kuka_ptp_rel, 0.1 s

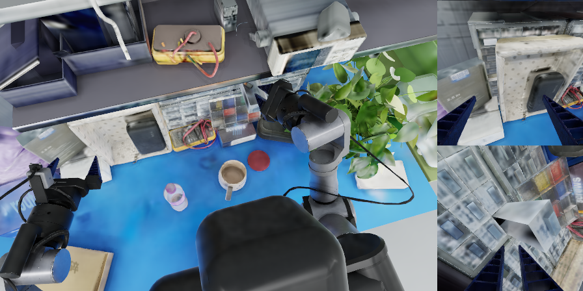R joints -33 -17 -14 -123 -24 88 35, 532 -224 293, 81 12 -57, -55 50 -67, 23. L joints 10 41 29 -135 58 49 91, 438 331 316, 93 -23 -27, -23 -97 3, 103. Camera 88 27 1021, 38 -10 -92, -26 -97 0

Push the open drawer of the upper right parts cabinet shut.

R: PTP_REL {A1 2.88, A2 -0.32, A3 -0.28, A4 -2.84, A5 -1.91, A6 -0.57, A7 4.50}
